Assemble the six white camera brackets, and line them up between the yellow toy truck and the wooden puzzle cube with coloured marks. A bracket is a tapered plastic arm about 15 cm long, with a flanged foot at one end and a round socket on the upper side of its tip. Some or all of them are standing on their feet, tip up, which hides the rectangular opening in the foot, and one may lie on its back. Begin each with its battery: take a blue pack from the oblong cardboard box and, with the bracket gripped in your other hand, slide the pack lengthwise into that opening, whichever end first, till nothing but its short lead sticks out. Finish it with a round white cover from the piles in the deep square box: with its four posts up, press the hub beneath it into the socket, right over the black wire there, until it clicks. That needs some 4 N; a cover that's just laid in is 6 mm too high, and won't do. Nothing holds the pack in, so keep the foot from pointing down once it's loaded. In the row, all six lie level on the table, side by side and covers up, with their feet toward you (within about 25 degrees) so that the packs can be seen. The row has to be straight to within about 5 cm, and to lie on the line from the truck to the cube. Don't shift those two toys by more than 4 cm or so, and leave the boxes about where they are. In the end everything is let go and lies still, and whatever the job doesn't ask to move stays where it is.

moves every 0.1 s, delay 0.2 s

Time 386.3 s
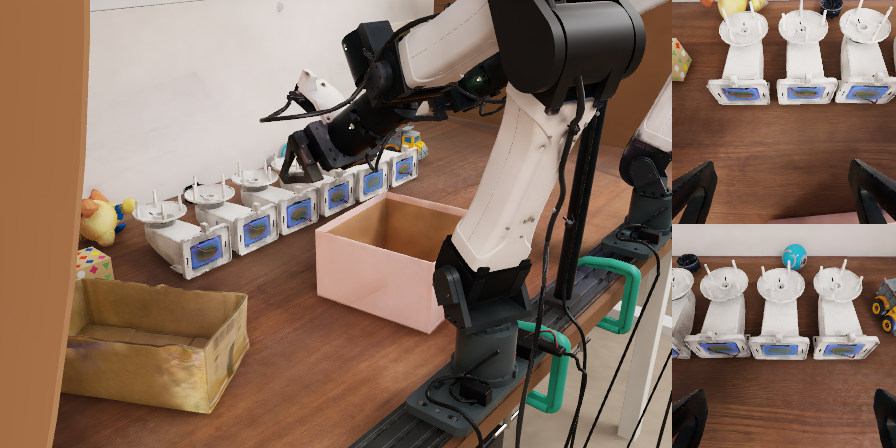C523 R536577547436556553564499577092 L486580473439563547562502578069

L524513481496497486483
L526514481495498485483
L526514480495498486491
L519510491498499490500
L517509493499499490491
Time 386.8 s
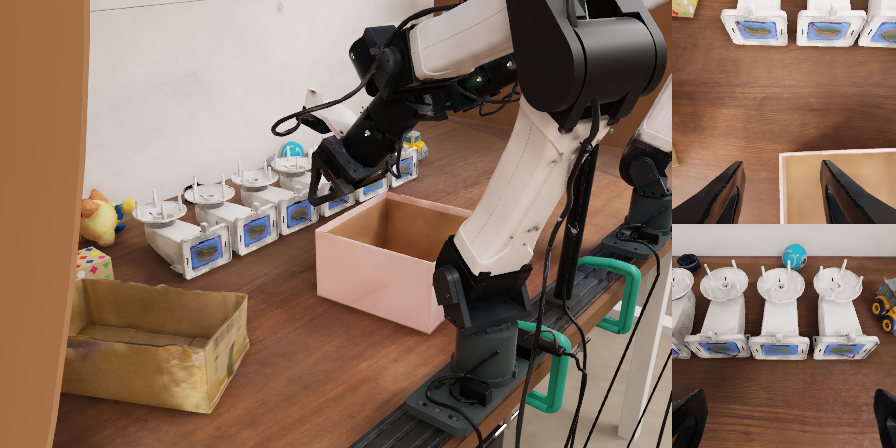C523 R536577547436556553564499577092 L494585461447577535558503581044

L517511491497500490492
L517511490497500490500
L515509492498500491500
L514509493498500492500
L513509493498500493500
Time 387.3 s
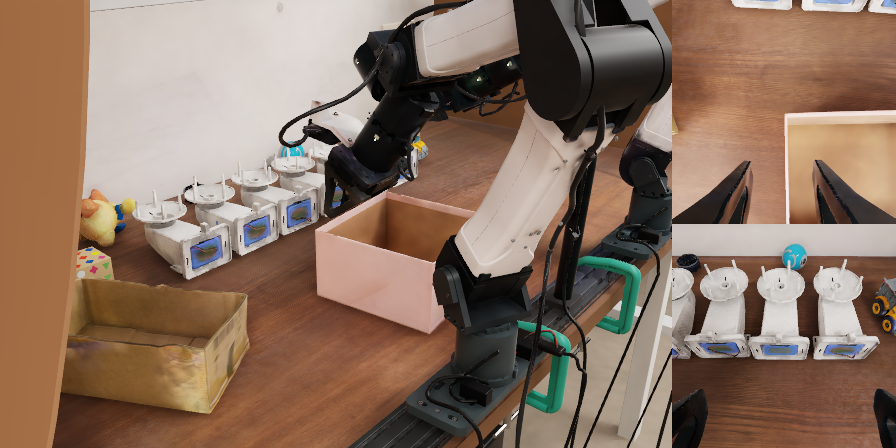C523 R536577547436556553564499577092 L497587457453582531557502582036

L513509493497499493500
L513510492497499493500
L513509493497499493500
L511508496498500494500
L510507498499501495500
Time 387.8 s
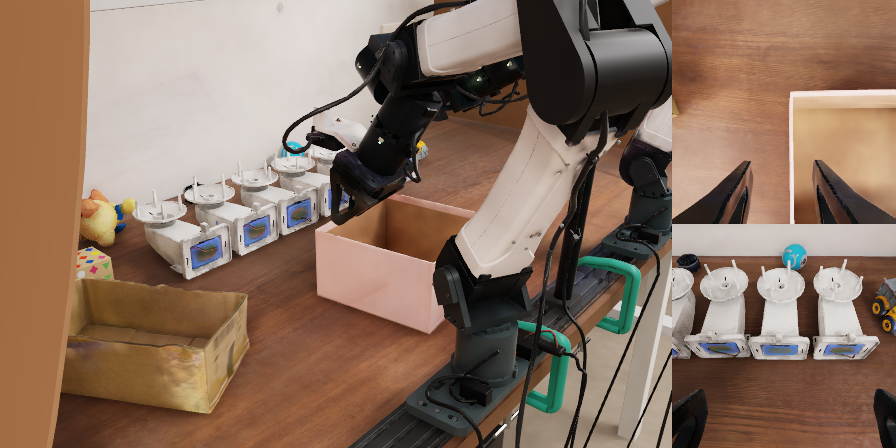C523 R536577547436556553564499577093 L499588454456585528556502583036

L509506499499501495500
L509506499499501495500
L508506498499501496500
L508506498499501496500
L506506499499500497500
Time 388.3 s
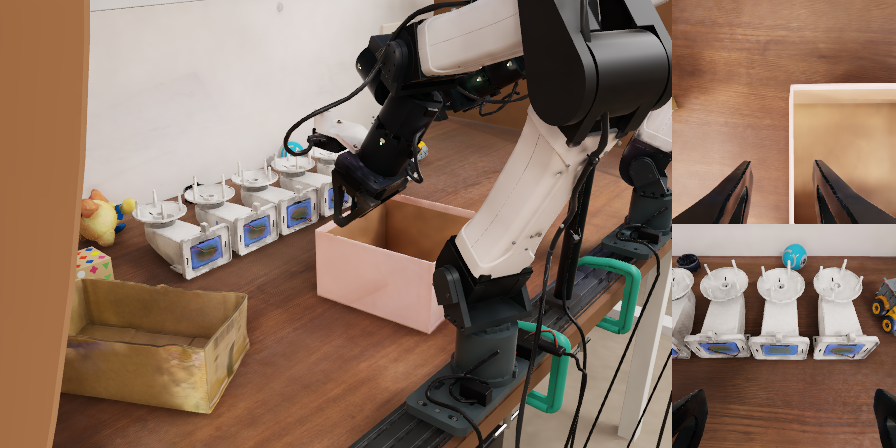C523 R536577547436556553564499577093 L500589454457586528556501583036

L505505499
L503504499
L502504498
L501504498
L501503498
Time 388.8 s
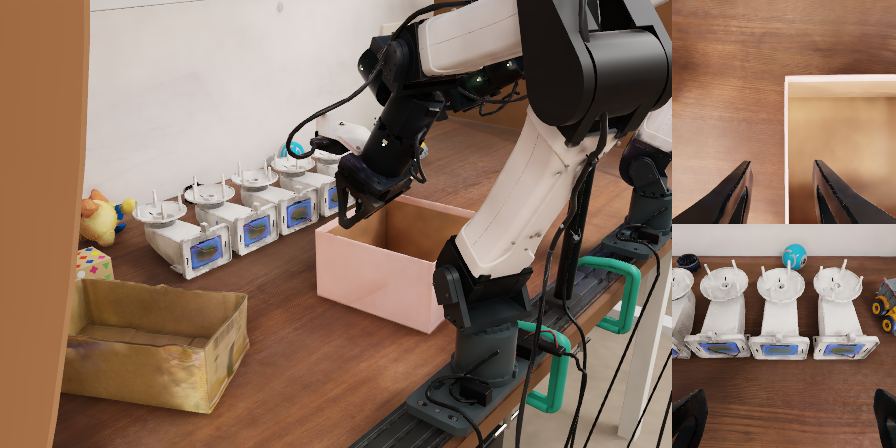C523 R536577547436556553564499577093 L501589454459587528556499583036

L501503498
L501503498
L500503499
L500503499
L500503498
L500503499
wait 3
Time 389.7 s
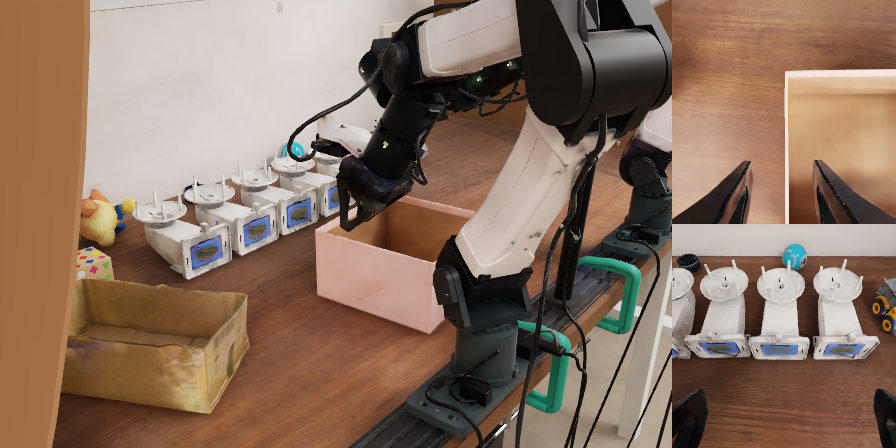C523 R536577547436556553564499577093 L502590454460587528556500583036

hold
L500508500
L500517500
L501522501
L501523501501500500500
L500520501
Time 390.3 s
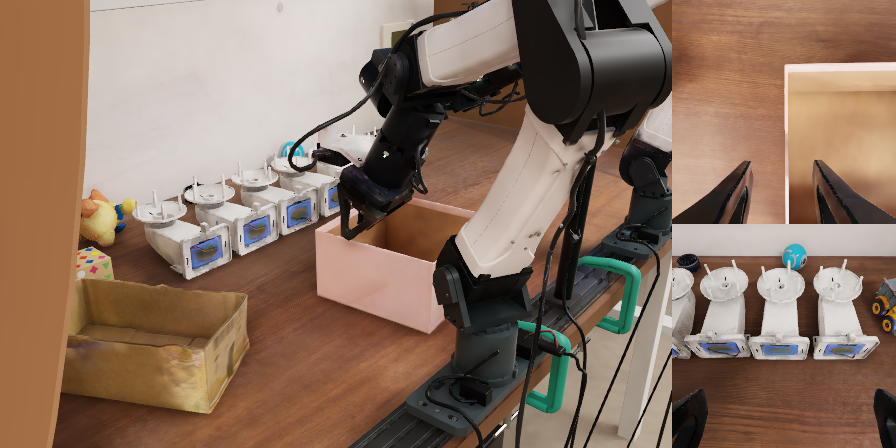C523 R536577547436556553564499577093 L502595454460588527557500582036

L500517500
L500510500
L500505501
L499501502501500501465
L499500503501500501465
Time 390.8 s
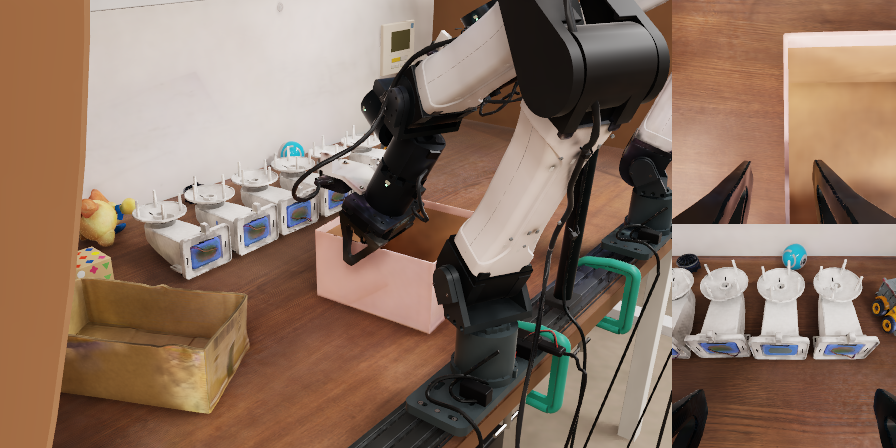C523 R536577547436556553564499577093 L503602453460588527557500582036

L498499502501500501488
L498499501
L498499501
L498499501
L498499501
L498499501
L494498503
L490497506
L485497510501499501499
L479495514
L478496513500498500499
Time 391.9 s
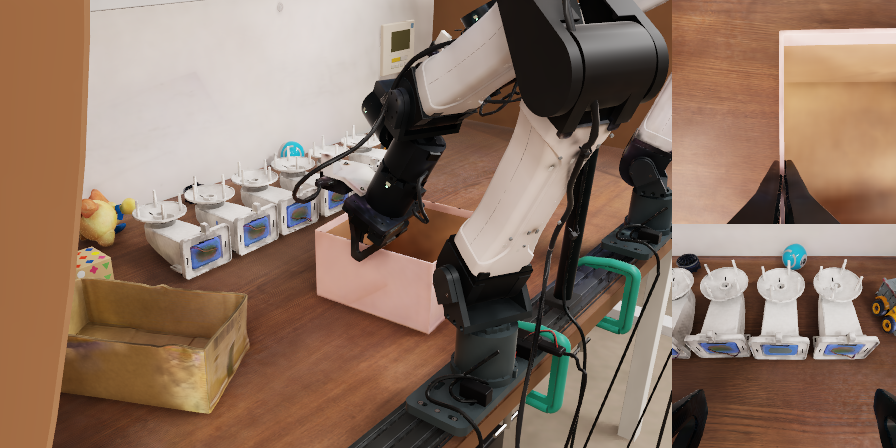C523 R536577547436556553564499577093 L502602455460587529557499582002

L479497511
L484497508
L486497507
L486496507
L485497508500499500499
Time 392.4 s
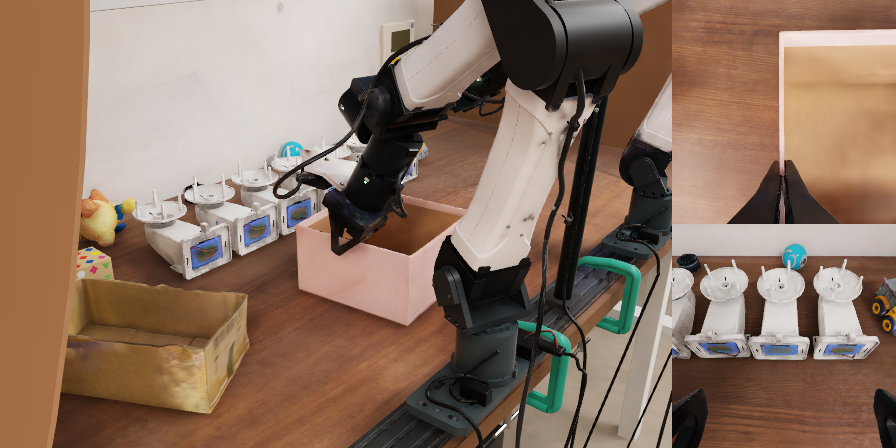C523 R536577547436556553564499577093 L496602459459587528556499583002

L486497507
L487498506
L487498506500498500499
L486499506
L488500504
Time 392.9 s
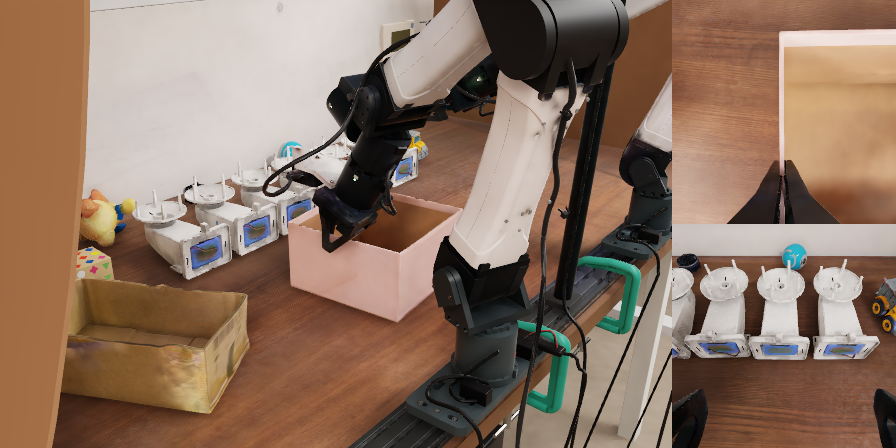C523 R536577547436556553564499577093 L493602461459587528556499583002

L490500502
L492500501
L493500500
L493500500
L493500500
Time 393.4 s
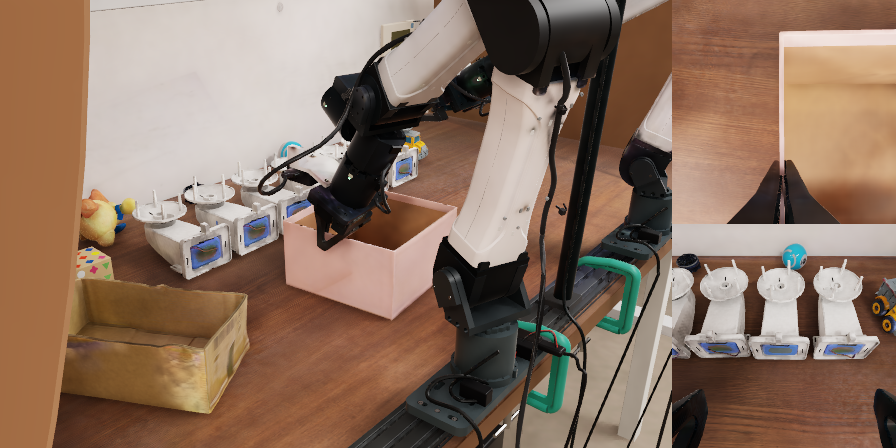C523 R536577547436556553564499577093 L491602462459587528556499583002

L493500500
L493500500
L493500500
L493500500
L493500500
L493500500
L493500500
L493500500
L490499501
L487499501
L488499501500498499540
L491499500500499499540
L494496501500499500527
L495494503501500500505
L495494503
L495494503
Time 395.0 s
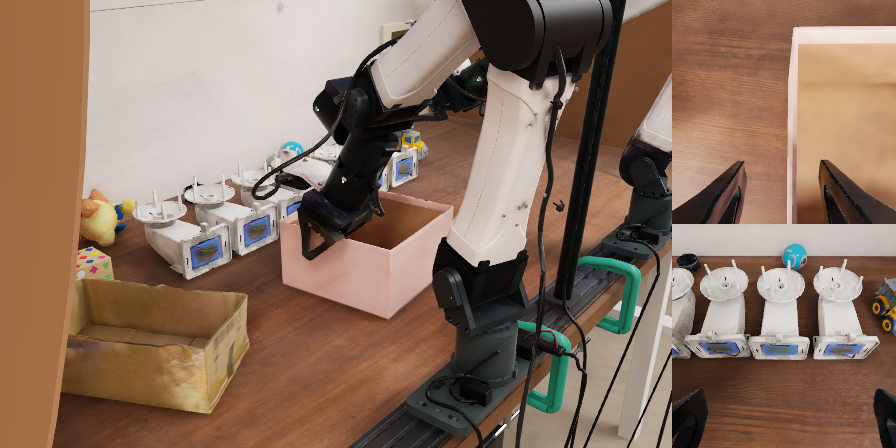C523 R536577547436556553564499577093 L489603462459587526554500584045

L496494504
L498495504
L500490502
L501484500
L500478502
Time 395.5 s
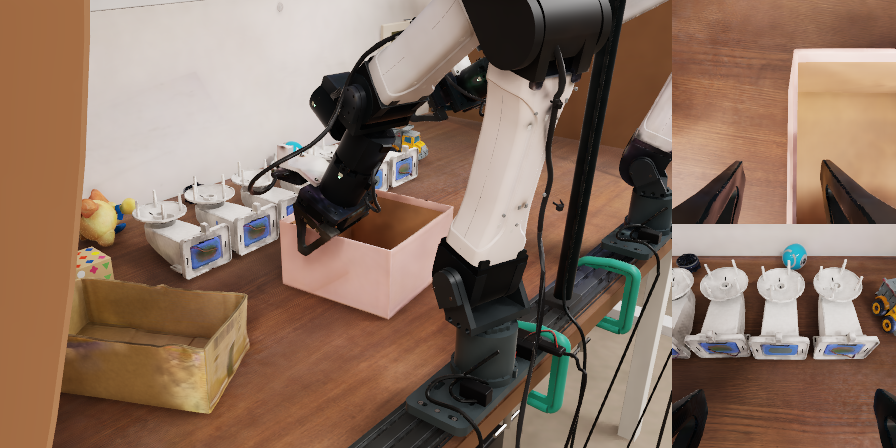C523 R536577547436556553564499577093 L488602462459587526554500584045

L499474503
L499463503504500502500
L499453503504500502500
L497451506507501505508
L495455509509502508508
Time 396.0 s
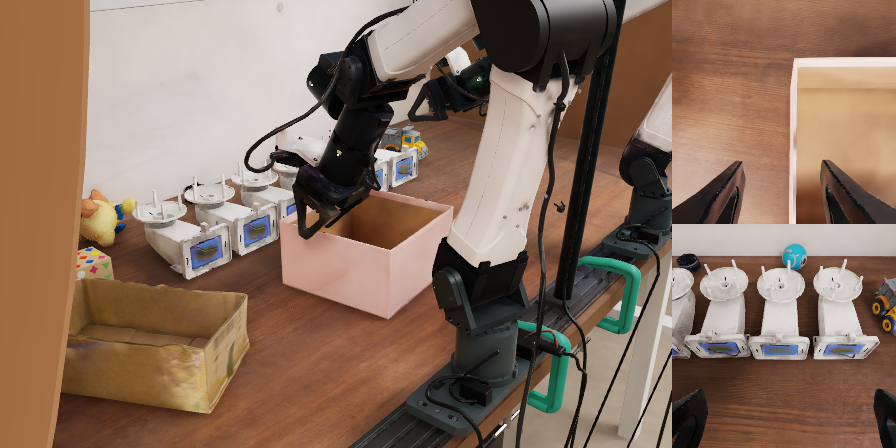C523 R536577547436556553564499577093 L489592462461589524554502584045

L494467510511504513520
L493475511512505517516
L493480511513506520523
L496490506509506519516
L497493506508506519517
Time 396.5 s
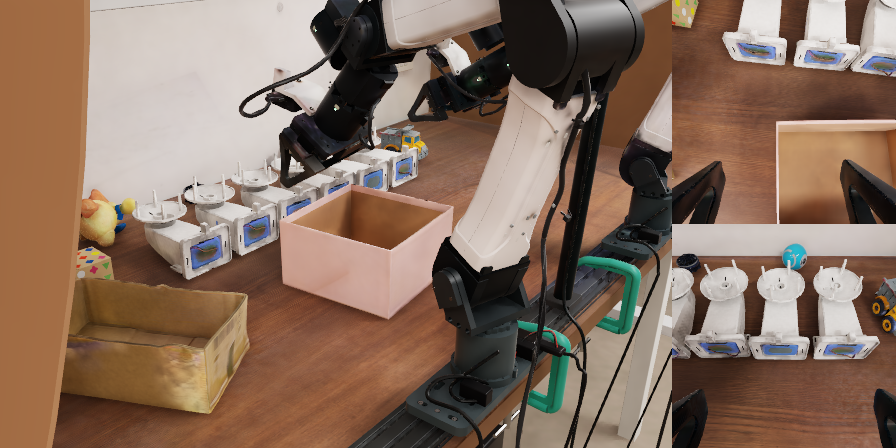C523 R536577547436556553564499577093 L484576468447573543557494582076

L497493506508506519510
L500498501503504513505
L504504496498502507500
L505506496497501503500
L504504496
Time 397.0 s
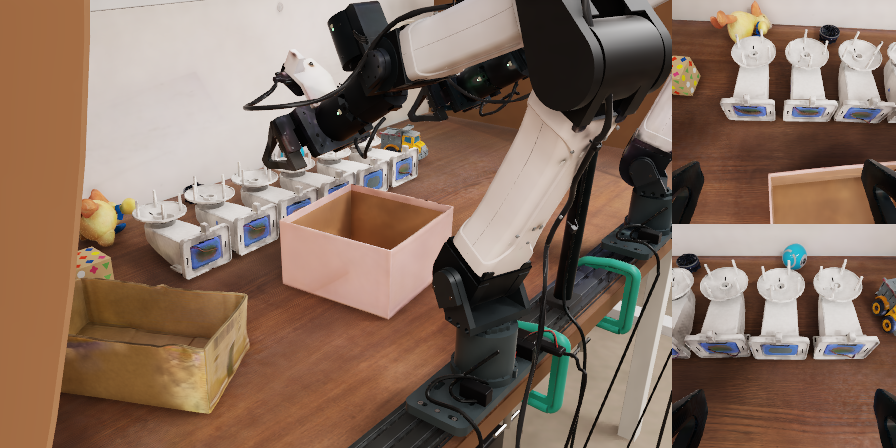C523 R536577547436556553564499577093 L482572472437556554563496577093

L504503496
L504503497
L504502498
L502502499
hold
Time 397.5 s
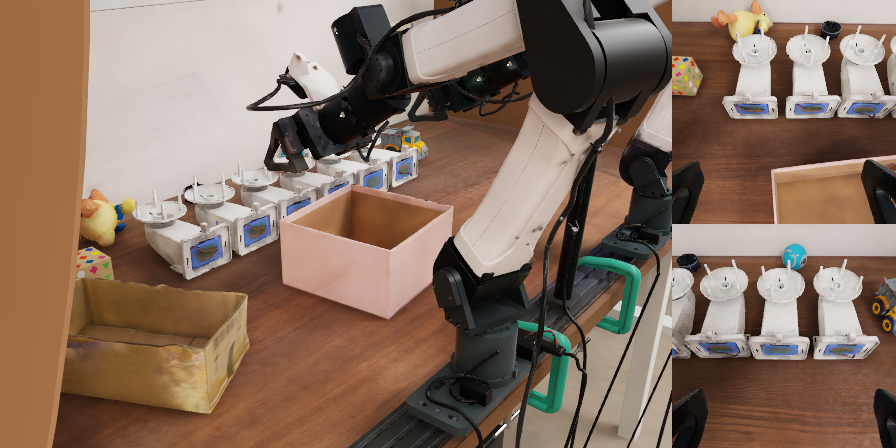C523 R536577547436556553564499577093 L483572471437555554564499577093

hold
hold
hold
hold
hold
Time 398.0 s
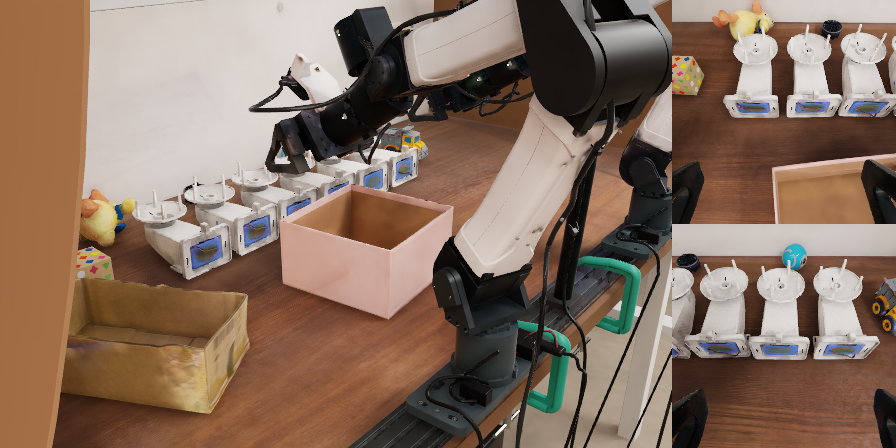C523 R536577547436556553564499577093 L483573471436555554564499577093

hold
hold
hold
hold
hold
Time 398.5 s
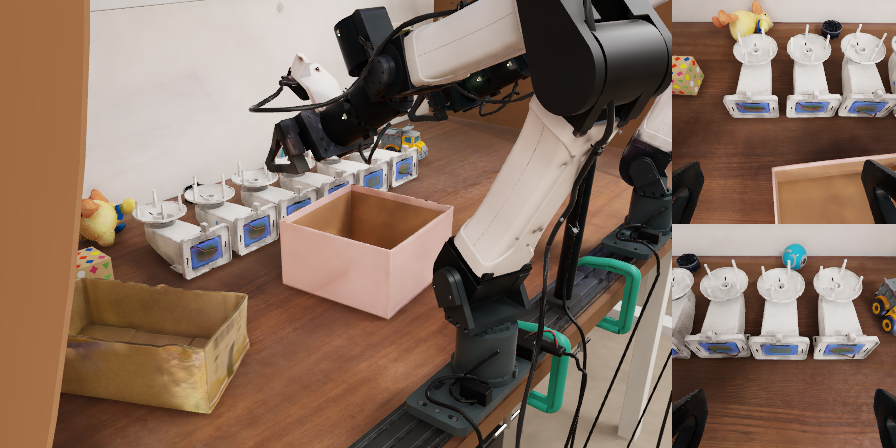C523 R536577547436556553564499577093 L483573471436555554564499577093

hold
hold
hold
hold
hold
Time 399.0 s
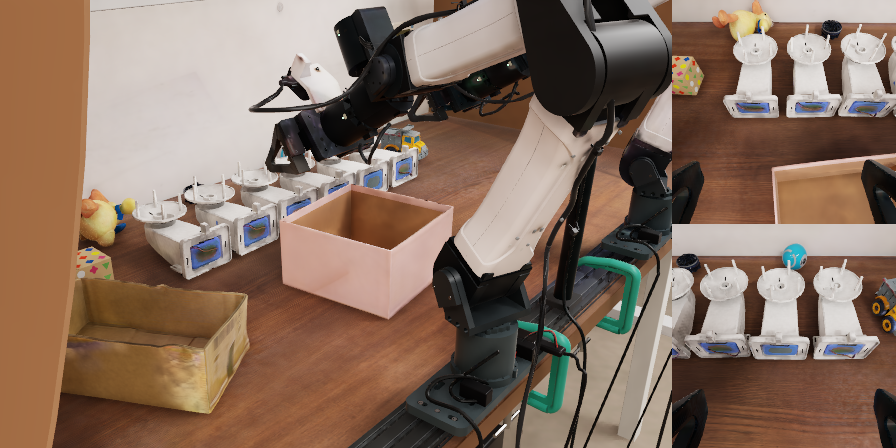C523 R536577547436556553564499577093 L483573471436555554564499577093

done
